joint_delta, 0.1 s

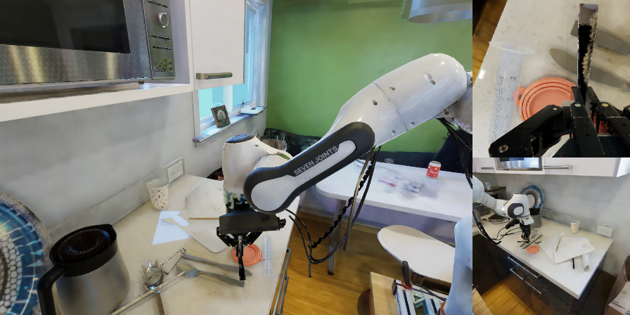R joints 2 5 5 -123 -2 129 65, 551 60 58, 0 -2 -100, 85 52 -1, 9. Camera 335 548 554, 40 -85 -36, -90 -43 1

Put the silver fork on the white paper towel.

R463620502700497416158491
